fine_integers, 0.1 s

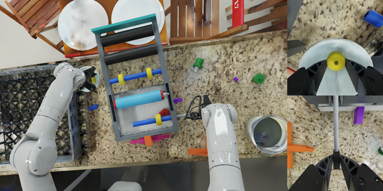R 407 -373 92, 0 0 -100, 98 20 0, 16. L 552 198 31, 2 5 -100, -73 68 2, 52. Camera 476 -204 1101, 0 12 -99, 1 -99 -12
40659,-37345,9249,19830,24356,72,1588,55228,19812,3121,-12308,28447,548,5170

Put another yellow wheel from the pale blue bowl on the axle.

40666,-37349,9260,19824,24367,71,0,55092,19732,7218,-12314,28427,464,1068
